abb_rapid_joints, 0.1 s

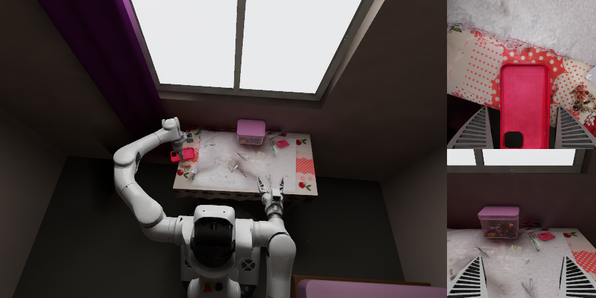R joints -128 3 9 -163 5 -17 5, 333 -267 169, 92 -2 -39, -2 -100 1, 119. L joints -32 48 100 -90 -18 54 -61, 538 262 20, 0 0 -100, -97 -25 0, 101. Camera -126 -44 1389, 46 3 -89, 4 -100 -1
T_ROB_R: MoveAbsJ [-128.0,3.1,8.7,-162.8,5.4,-17.4,5.3], vmax, fine, tool0;
T_ROB_R: g_MoveTo 118.9;
T_ROB_L: MoveAbsJ [-32.0,48.4,100.4,-89.6,-18.3,53.9,-61.4], vmax, fine, tool0;
T_ROB_L: g_MoveTo 101.4;

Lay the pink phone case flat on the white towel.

T_ROB_R: g_MoveTo 118.7;
T_ROB_L: MoveAbsJ [-31.5,48.2,100.4,-89.2,-18.4,53.7,-61.1], vmax, fine, tool0;
T_ROB_L: g_MoveTo 102.2;
